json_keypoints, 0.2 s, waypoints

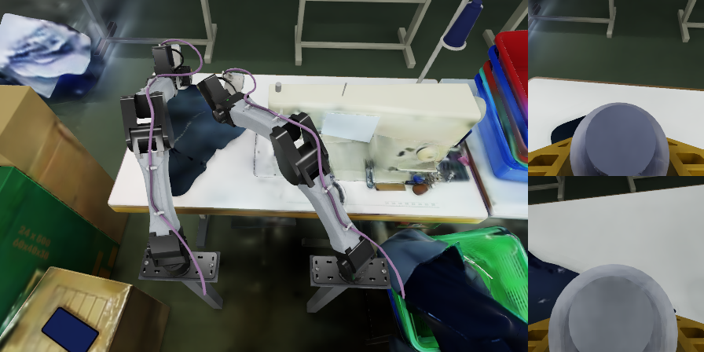R 510 110 103, 80 -9 -59, -13 -99 -2, 50. L 658 329 90, 84 8 -54, 10 -100 0, 42. Camera -195 -9 838, 50 2 -86, 4 -100 0
{"right": {"points": [414.3, 121.1, 174.5, 514.5, 145.3, 103.9, 505.7, 75.7, 102.4]}, "left": {"points": [557.6, 319.9, 155.0, 660.8, 298.5, 89.9, 654.8, 360.4, 89.6]}}

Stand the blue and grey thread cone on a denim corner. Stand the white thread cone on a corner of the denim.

{"right": {"points": [420.9, 115.2, 151.4, 521.9, 129.7, 80.3, 510.8, 65.1, 81.7]}, "left": {"points": [560.5, 326.6, 140.0, 667.9, 316.1, 80.4, 658.4, 371.9, 80.2]}}
